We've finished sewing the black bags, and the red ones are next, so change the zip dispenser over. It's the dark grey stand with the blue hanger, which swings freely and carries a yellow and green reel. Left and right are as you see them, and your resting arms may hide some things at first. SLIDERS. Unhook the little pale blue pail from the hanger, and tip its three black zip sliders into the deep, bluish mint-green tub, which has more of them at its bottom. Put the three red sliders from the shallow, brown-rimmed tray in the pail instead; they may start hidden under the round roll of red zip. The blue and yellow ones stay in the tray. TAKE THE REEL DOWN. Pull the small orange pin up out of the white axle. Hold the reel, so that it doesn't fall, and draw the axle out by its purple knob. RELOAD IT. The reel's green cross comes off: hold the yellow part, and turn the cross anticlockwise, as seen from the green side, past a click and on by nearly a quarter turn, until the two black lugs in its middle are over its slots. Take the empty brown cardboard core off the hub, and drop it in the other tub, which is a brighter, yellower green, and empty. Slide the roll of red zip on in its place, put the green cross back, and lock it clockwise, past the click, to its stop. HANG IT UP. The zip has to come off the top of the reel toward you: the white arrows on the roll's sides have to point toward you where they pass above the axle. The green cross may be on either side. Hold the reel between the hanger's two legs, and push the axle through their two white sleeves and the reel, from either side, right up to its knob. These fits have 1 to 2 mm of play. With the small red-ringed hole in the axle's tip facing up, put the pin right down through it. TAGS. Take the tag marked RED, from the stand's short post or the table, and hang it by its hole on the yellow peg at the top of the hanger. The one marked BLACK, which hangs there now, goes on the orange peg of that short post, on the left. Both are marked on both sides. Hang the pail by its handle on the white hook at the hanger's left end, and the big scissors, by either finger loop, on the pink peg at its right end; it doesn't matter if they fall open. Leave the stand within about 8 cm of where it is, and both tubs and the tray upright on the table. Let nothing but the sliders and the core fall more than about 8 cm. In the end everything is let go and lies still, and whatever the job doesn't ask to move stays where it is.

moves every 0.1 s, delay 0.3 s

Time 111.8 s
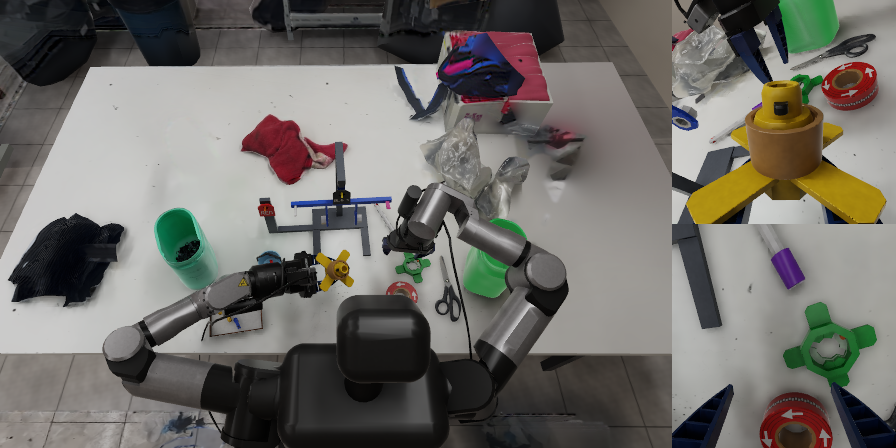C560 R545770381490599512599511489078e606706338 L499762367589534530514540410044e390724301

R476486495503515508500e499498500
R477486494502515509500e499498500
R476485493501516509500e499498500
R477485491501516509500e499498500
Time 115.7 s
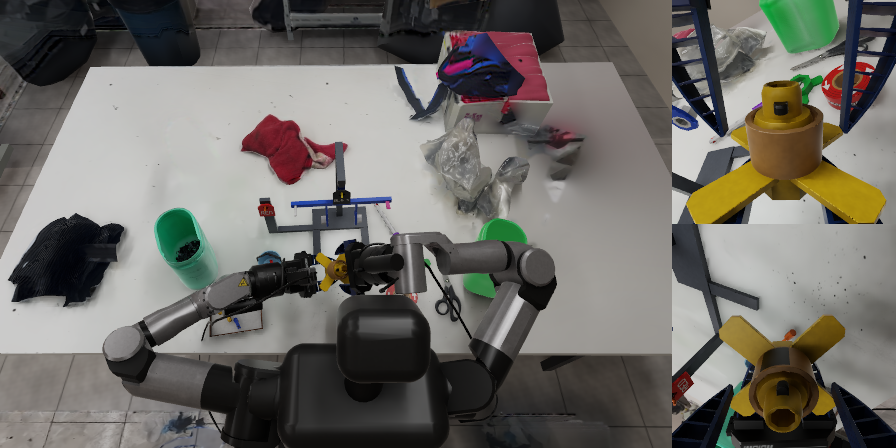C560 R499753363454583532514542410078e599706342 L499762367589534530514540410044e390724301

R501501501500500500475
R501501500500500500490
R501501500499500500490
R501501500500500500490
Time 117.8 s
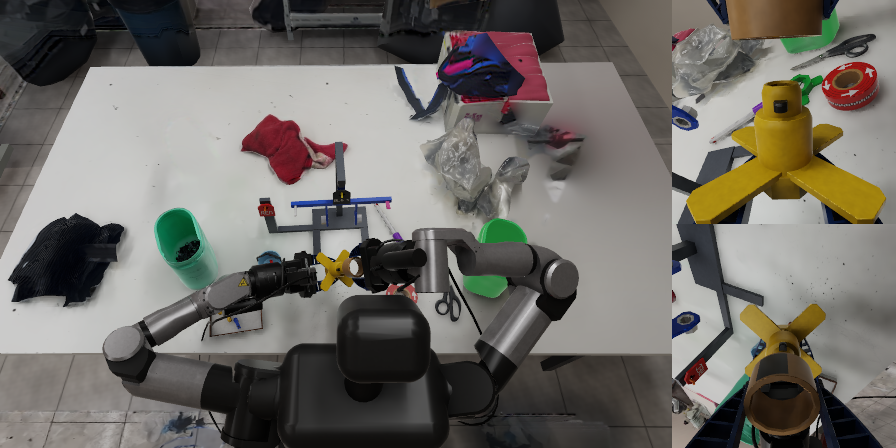C560 R509739359456583533514543411051e606698334 L499762367589534530514540410044e390724301

R590487544510512486490e529484453
R602484538508513486490e529488447
R610483527506514489490e528495443
R612485514505514492490e527504440
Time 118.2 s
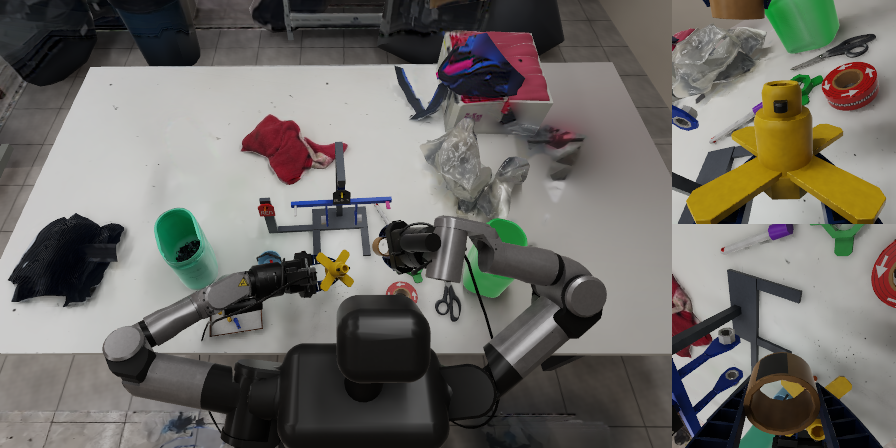C560 R533737375474584547514552416051e615692323 L499762367589534530514540410044e390724301

R608491501503513495490e524512442
R597498491501511498490e519518447
R582505485500509501490e515522454
R565510483500507503490e511523462
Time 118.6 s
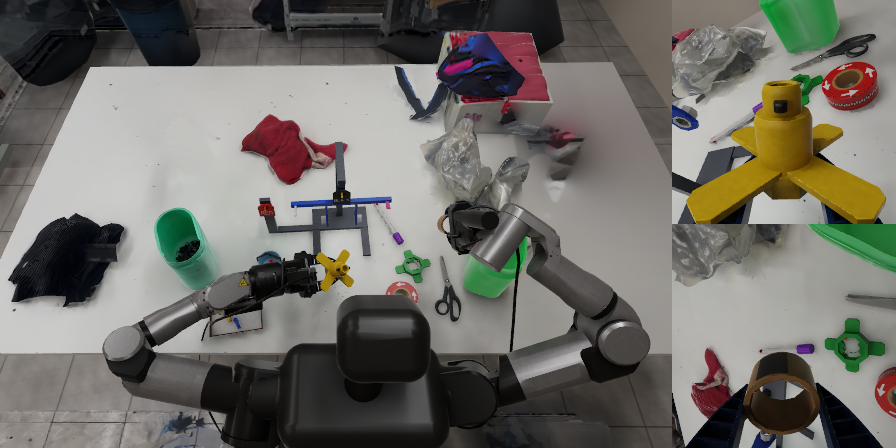C560 R576731385495582557509557419051e626691301 L499762367589534530514540410044e390724301

R546511485500505503490e507520473
R526508490500503502490e504513484
R510504496e501505494
R502501499
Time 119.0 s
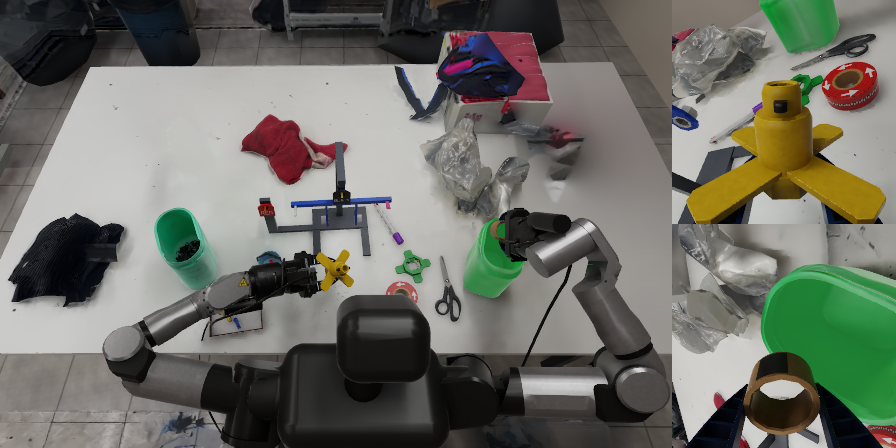C560 R607733380501582558501558418051e632698284 L499762367589534530514540410044e390724301

hold
hold
hold
R500500500500500500540
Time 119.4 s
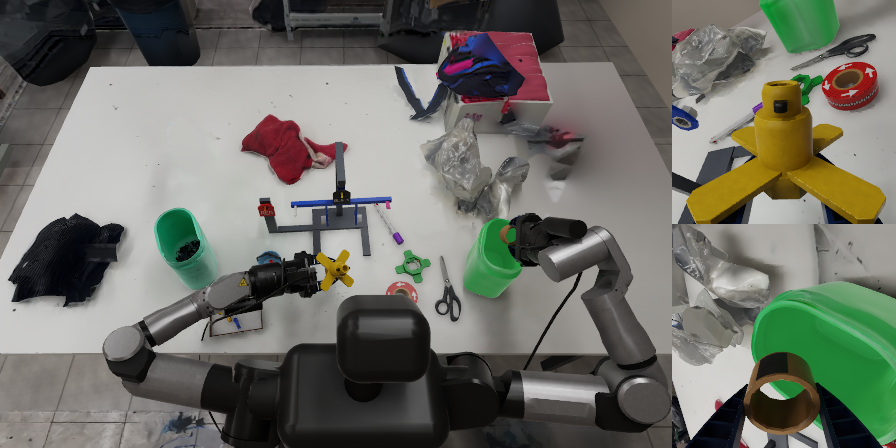C560 R611735378501582558498558418051e633701281 L499762367589534530514540410044e390724301

R500500500500500500540
R500500500500500500540
R500500500500500500522
R500500500500500500509
hold
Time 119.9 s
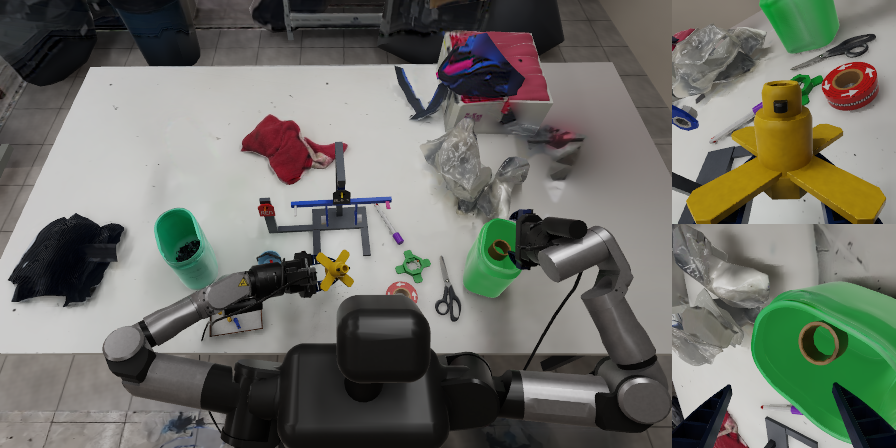C560 R611735378501582558498558418087e633701281 L499762367589534530514540410044e390724301

hold
hold
hold
hold
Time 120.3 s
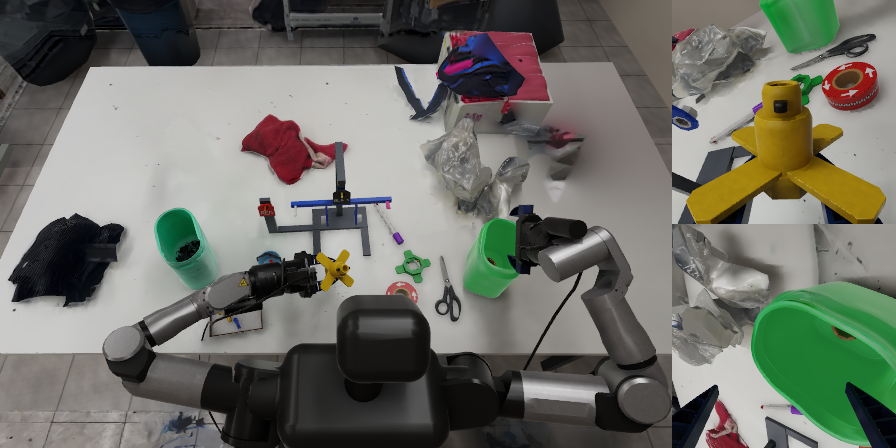C560 R611735378501582558498558418102e633700282 L499762367589534530514540410044e390724301

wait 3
R493497499498495497500e499495506
R474489497494483489500e495485521
R450482492489468480500e489473539
R434478486486456474500e482468551
R433480480485453474500e476470553
R444483478487458479500e476477546
R464490484492472487500e483487530
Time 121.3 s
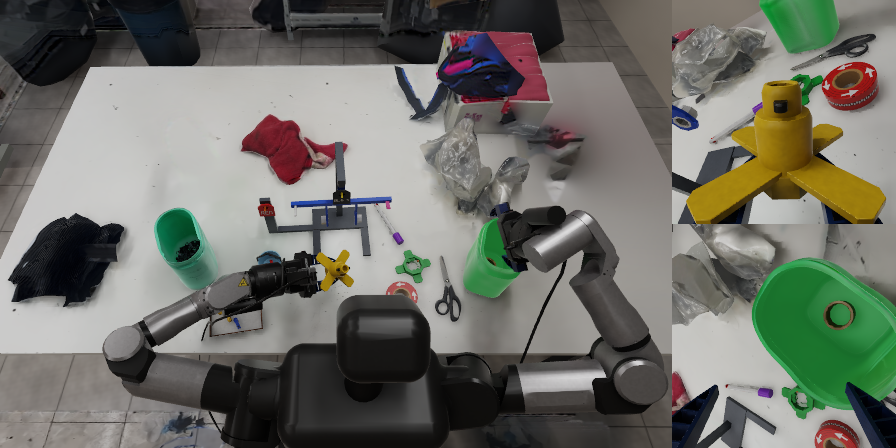C560 R598730375502588548537544418102e630694290 L499762367589534530514540410044e390724301

R485496494497489495500e492495512
R497499498
R500500499
hold
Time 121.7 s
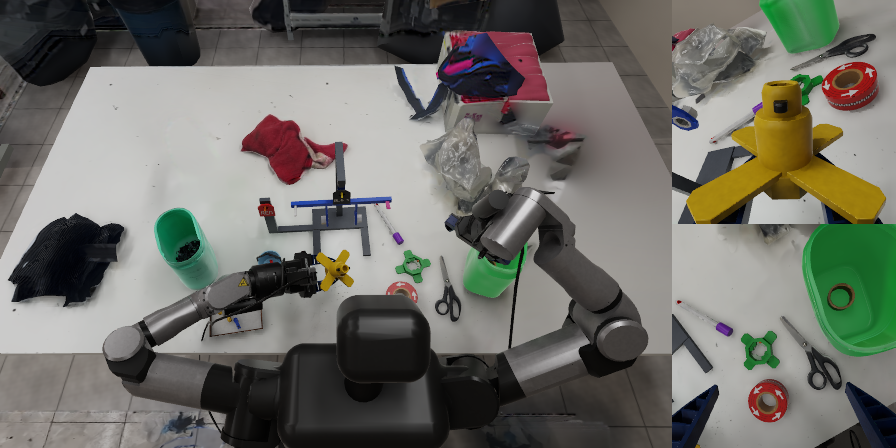C560 R580725367504593536580519443102e622686306 L499762367589534530514540410044e390724301

hold
R497506501499498498500e498500504
R490522505496491494500e495501514
R479544509493482490500e491506527
R469565507490474489500e488513537
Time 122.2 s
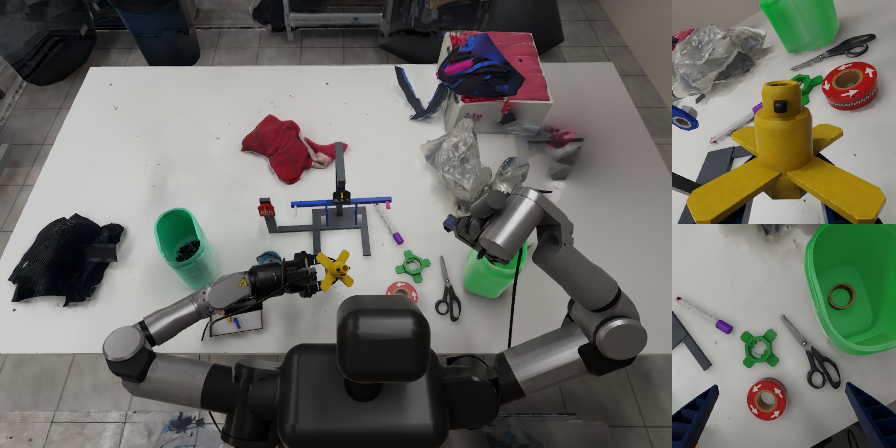C560 R579725367505593536581518444102e621686307 L499762367589534530514540410044e390724301

R460580498487467490500e487522542
R454587485486464493500e486530543
R451585473486464498500e487537539
R454574464487467502500e489539531
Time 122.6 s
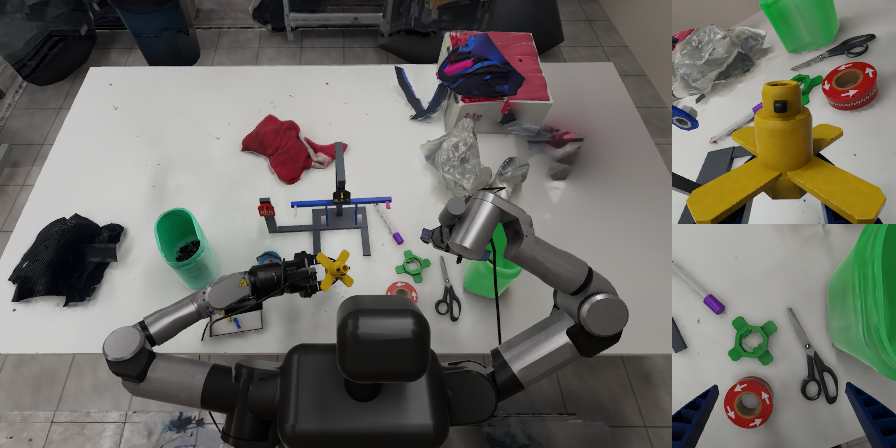C560 R570744370508595529595502469102e618690317 L499762367589534530514540410044e390724301

R462556464489474503500e491535523
R475533475493484503500e494523514
R489513489497494502500e498510505
R497503498
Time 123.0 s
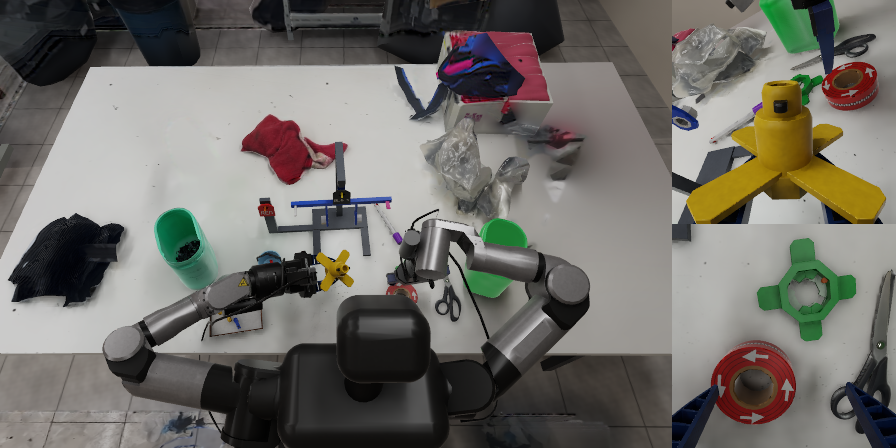C560 R552775360500599515599498517102e613702331 L499762367589534530514540410044e390724301

hold
hold
hold
hold
